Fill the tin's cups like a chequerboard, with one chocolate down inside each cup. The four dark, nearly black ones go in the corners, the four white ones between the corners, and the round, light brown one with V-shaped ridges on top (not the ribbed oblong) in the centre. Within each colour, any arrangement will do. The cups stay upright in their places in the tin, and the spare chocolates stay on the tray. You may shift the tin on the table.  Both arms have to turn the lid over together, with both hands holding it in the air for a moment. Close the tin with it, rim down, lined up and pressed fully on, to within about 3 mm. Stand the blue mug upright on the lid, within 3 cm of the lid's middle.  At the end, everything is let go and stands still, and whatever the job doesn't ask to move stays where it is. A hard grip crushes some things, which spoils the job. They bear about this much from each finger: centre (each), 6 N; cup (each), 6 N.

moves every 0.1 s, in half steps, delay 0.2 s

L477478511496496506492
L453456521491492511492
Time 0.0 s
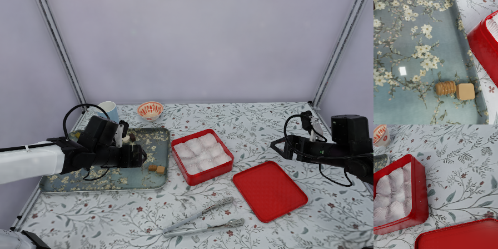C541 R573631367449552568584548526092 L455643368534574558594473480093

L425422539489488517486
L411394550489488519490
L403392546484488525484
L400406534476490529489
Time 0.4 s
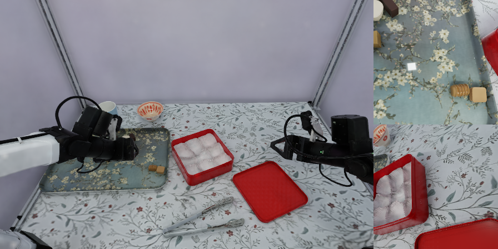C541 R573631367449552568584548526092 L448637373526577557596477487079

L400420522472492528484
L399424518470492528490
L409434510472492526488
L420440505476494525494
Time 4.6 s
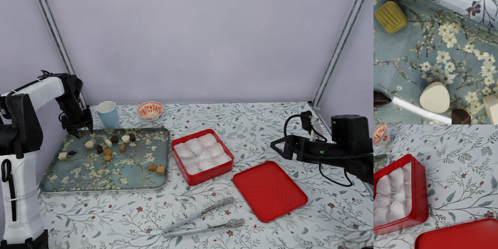C541 R573631367449552568584548526092 L399652407499599511591496540048

hold
hold
L500496500
L500496500
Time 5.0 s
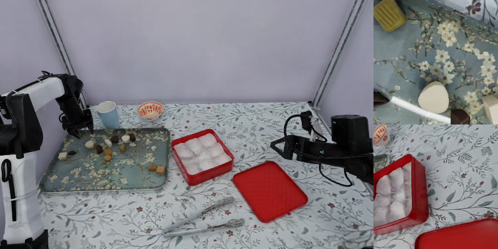C541 R573631367449552568584548526092 L399653406500599511591496541048

L498516498
L496534494
L496542494
L496534500
L495518512506500502500
L495514514506500502500
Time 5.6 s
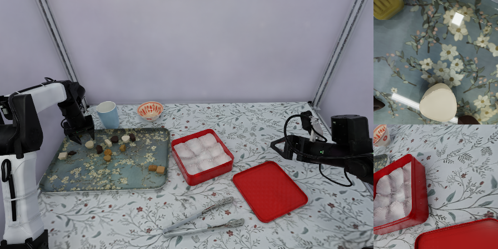C541 R573631367449552568584548526092 L399659404500600508591497541048

L495510512
L496516506
L496522502
L496524502
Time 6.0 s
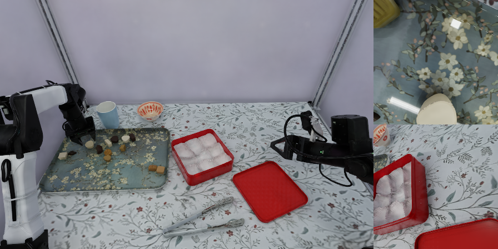C541 R573631367449552568584548526092 L399661405500599510591496541048

L496524502
L496524502
L496522502
L496516502
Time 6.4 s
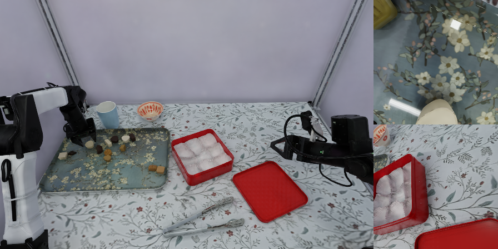C541 R573631367449552568584548526092 L399663405500599511591496541048

L496512502
L496510500
L496510500500500502495
L496510500500500502495
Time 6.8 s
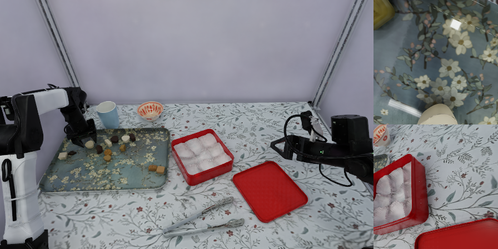C541 R573631367449552568584548526092 L399664405500599511591496541048

L496508498498500502495
L498504500498500500495
L498500500500500500495
L498496502500500500495
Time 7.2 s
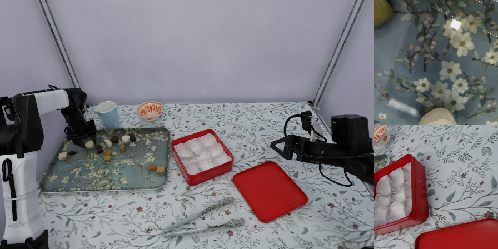C541 R573631367449552568584548526092 L399665405500599511591496541041

L498492502502502500495
L500492502502502500495
L500494502502502500495
L500494502502500500495
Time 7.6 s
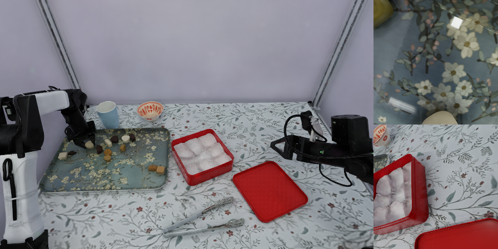C541 R573631367449552568584548526092 L399666405500599510591496541034

L500494502502500500495
L500494502502500500495
L500494502502500500509
L500494502
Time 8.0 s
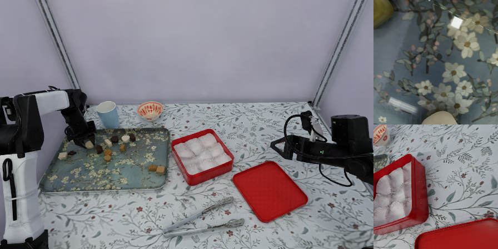C541 R573631367449552568584548526092 L399666405500599510591496541032

L500494502
L500494502
L500494502
L500494502
L500494502
L500494502
L500494502
L500494502
L500494502
L500494502
L500494502
L500496502
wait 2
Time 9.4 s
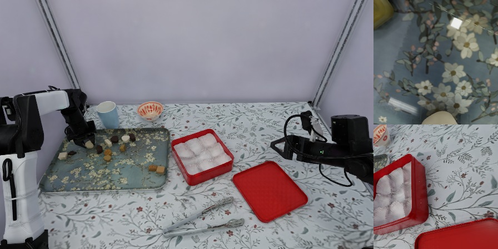C541 R573631367449552568584548526092 L399666405500599511591496541033

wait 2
L500462498
L500424498
L516394495
L531380490500502498500
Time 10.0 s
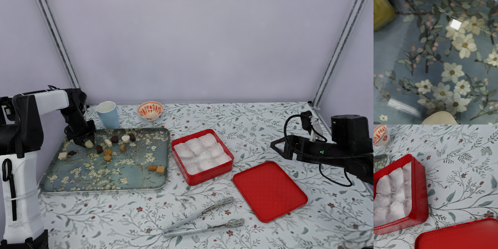C541 R573631367449552568584548526092 L399664405500599511591496541033

L576408471498504494500
L613442453495504490500
L658474442493506488500
L678496437493506484500
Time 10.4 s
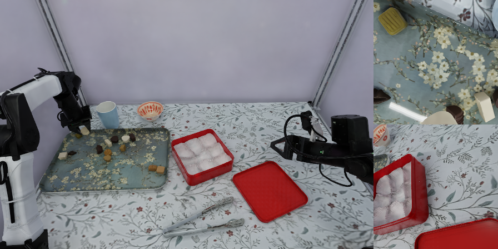C541 R573631367449552568584548526092 L401647407499599517591494540033

L680504437493504482500
L676502447497500482500
L673496457501498482500
L675496457503496482500
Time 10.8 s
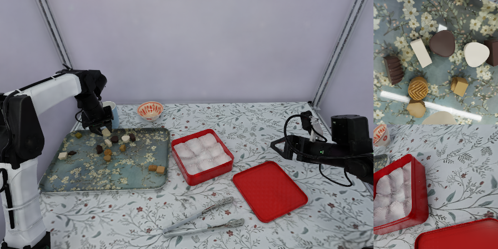C541 R573631367449552568584548526092 L427643398506599516594489533033

L675496457503496480500
L675496455503496480500
L673496457503496480500
L675494459503496480500
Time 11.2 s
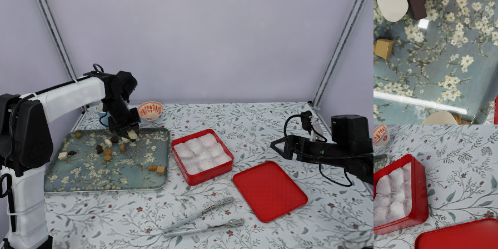C541 R573631367449552568584548526092 L454641392513597519594482529033

L677490463503498480500
L680492470503498482500
L666510473501498486500
L648524469497496490500
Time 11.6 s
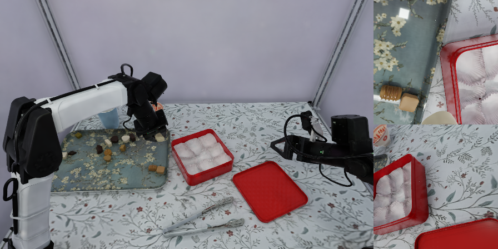C541 R573631367449552568584548526092 L480636384522595523593472525033

L616530473494494494500
L595526480496494496500
L573526485496494498500
L559530486496496502500
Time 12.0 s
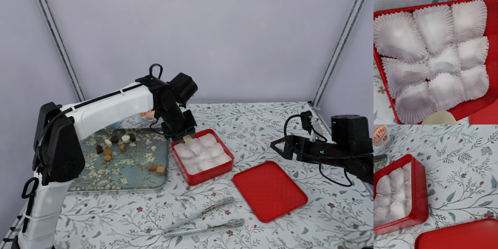C541 R573631367449552568584548526092 L502634379531592524590464522033

L537536488494496506500
L521538491493496508500
L508540493493496510500
L504538494495496510500
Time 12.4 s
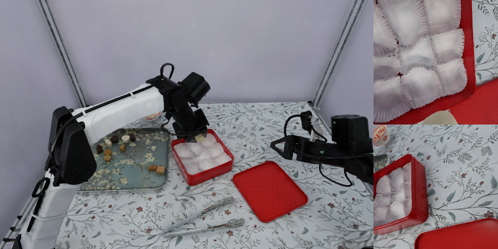C541 R573631367449552568584548526092 L511633378535590525589460522033

L506538494495498508500
L508538497495498508500
L508534495495500508500
L506526496496500506500
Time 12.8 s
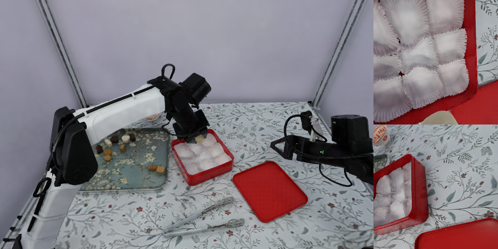C541 R573631367449552568584548526092 L510634378533591525589461524033

L502508496
L498494500
L498490502
L500492502
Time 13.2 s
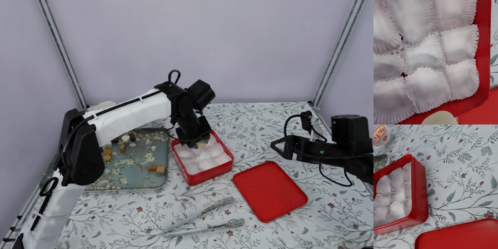C541 R573631367449552568584548526092 L511639377530593523590465525033

L500494502
L500494502
L498496502
L498496500
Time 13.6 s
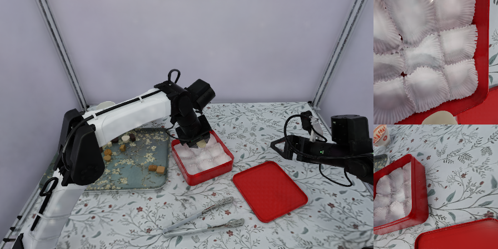C541 R573631367449552568584548526092 L512639377530593523590465525033

L500496500
hold
L500496500
L500496500
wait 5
L523514489
L545532481
L551554479500500500500
L553574481498500504500
L534594494493498508500
L516602503491496513500
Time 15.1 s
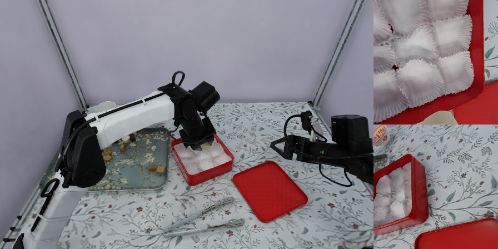C541 R573631367449552568584548526092 L516639374531592523590464523033

L505592508491496511500
L503578508493496510500
L503554508498496506500
L505538508
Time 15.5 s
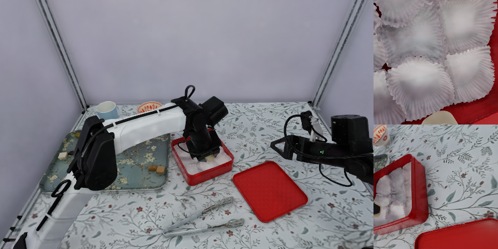C541 R573631367449552568584548526092 L518651372526595518592470524033

L503530508
L502530506
L502530506
L502532504
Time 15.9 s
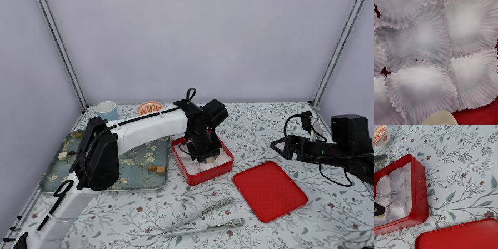C541 R573631367449552568584548526092 L519653372526595518592470524033

L500530504
L500524502
L500512502
hold
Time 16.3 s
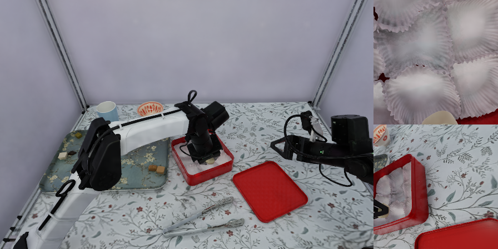C541 R573631367449552568584548526092 L519656373525595518592471525033

L502496500
L502494500
L502494500
L500496502
L500496500
L500496500
L502496500
L500496500
L500496500
L500496500
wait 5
L500504500498502502500
L498512500
L496520498496502504500
L492536493493500508500
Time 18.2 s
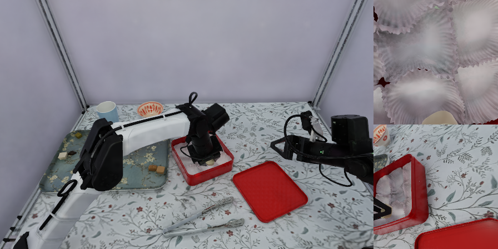C541 R573631367449552568584548526092 L519657373524595518592471526033

L491542491493500510500
L489550491491500509500
L490542493493502510500
L490534493493502508500
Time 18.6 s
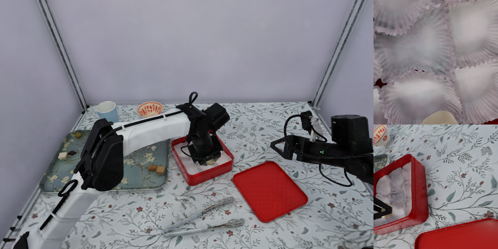C541 R573631367449552568584548526092 L519658373524595518592472526033

L492528493493502508514
L492524493496502506506
L492522493496502506500
L491524491496500506495
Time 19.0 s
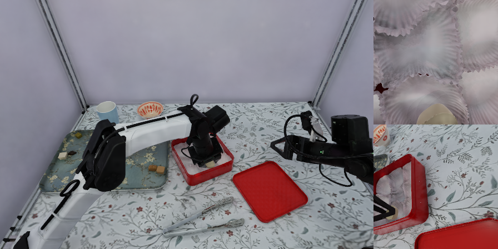C541 R573631367449552568584548526092 L519660373523596517593473526040

L491524491496500506500
L490522493496500506500
L490522493496500506500
L490518493496500506500
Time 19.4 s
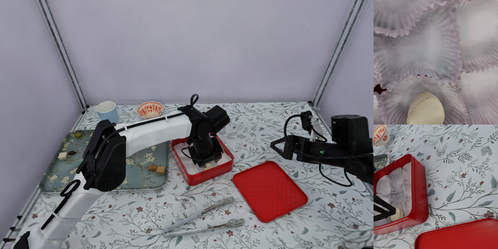C541 R573631367449552568584548526092 L519660373523596517593473526039

L492510493
L498476498502502498500
L504444502507502490500
L508412505511502485500
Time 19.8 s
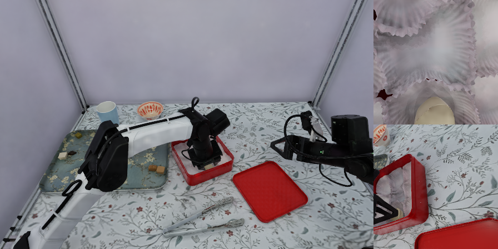C541 R573631367449552568584548526092 L518663373521597516593476527039

L512378507515502479500
L501358516520506477500
L488352523520512477500
L443384540517524487500
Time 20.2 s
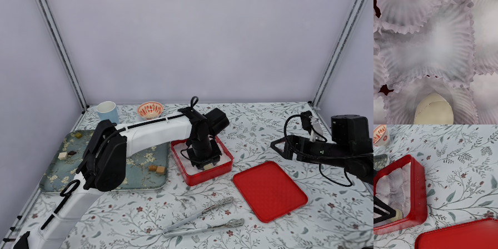C541 R573631367449552568584548526092 L518660372522596516593475526039

L404418560514534497500
L367446574514546507500
L356454581513554509500
L359452575515562509500
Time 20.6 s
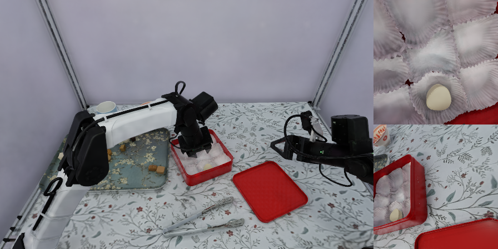C541 R573631367449552568584548526092 L512649375526595519594471518039

L361450567515568509500
L362448563515570509505
L360450561515572511505
L358452563513572513505
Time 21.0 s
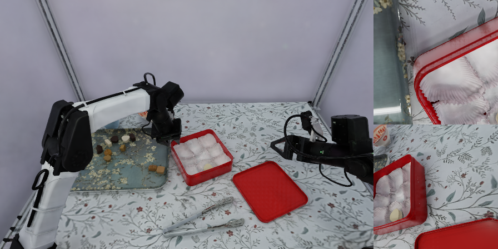C541 R573631367449552568584548526092 L484650391520597515598481494039

L358452563515572513500
L363450567515572513500
L363466569513572513500
L376486560509566515500
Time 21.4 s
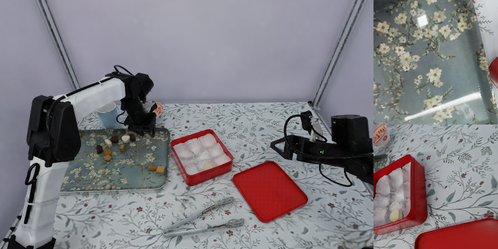C541 R573631367449552568584548526092 L459647401515598513594490467044

L386502551507560516500
L420514533505548512500
L448518527505538508500
L477522519506526504500
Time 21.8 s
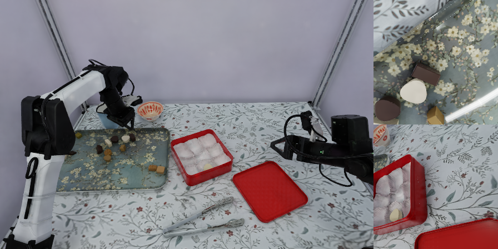C541 R573631367449552568584548526092 L439647411512599512582497443044

L491526515506516500500
L495518514508510499500
L497510516508504499500
L499492520510502497500
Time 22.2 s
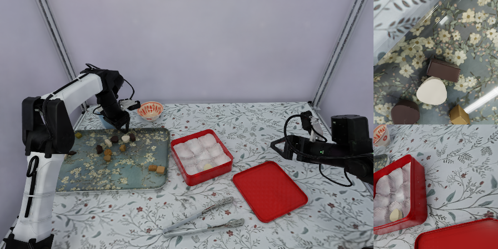C541 R573631367449552568584548526092 L435652411510599509574499433044

L498482524512500497500
L499482522510500497500
L497482520510500497500
L497482518508500497500
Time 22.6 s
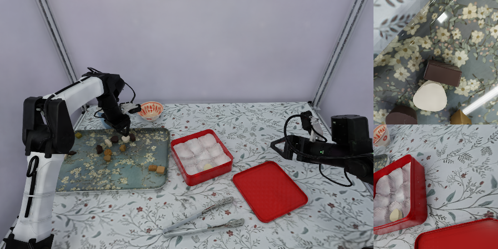C541 R573631367449552568584548526092 L435655411510599509574499432044

L497482514508500497500
L499484510506500498500
L503484508
L506484504
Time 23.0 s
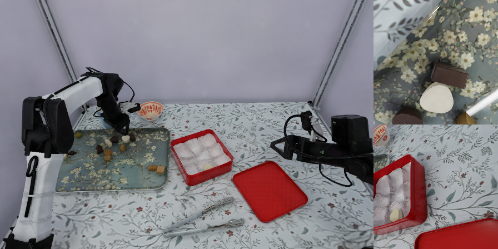C541 R573631367449552568584548526092 L434655412510599511574500432044

L506486502
L504490500
L504494496
L504494496
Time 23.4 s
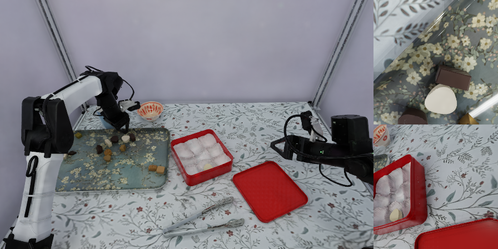C541 R573631367449552568584548526092 L434654414511599513574501432044

L504494496
L504494496
L502494498
L500494498
L500494498
L500494498
L500496498
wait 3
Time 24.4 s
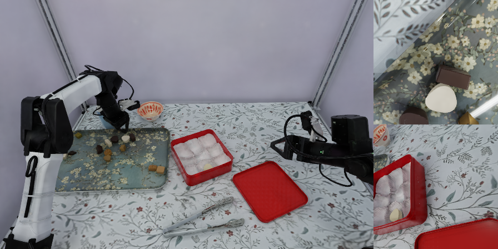C541 R573631367449552568584548526092 L434653414511599513574501432044

hold
L502522498
L502538498496500500500
L502548498
L502554498
L502558500
L502556502
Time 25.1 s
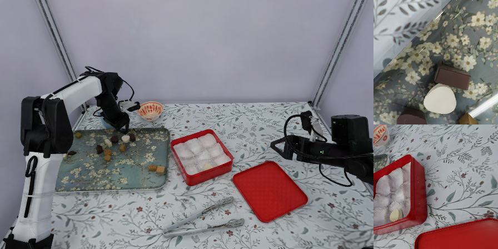C541 R573631367449552568584548526092 L434654413511599513574501432044

L502546504
L502542504
L502544502
L502546502
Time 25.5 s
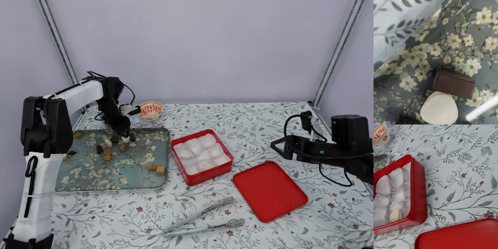C541 R573631367449552568584548526092 L434659413511599512574500432044

L500548500
L500546500
L500542498
L502536498
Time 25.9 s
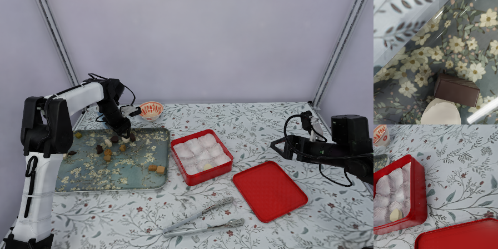C541 R573631367449552568584548526092 L434661413511599513574501432044

L500534498
L500534496
L500534496496500500495
L500532496496500500495
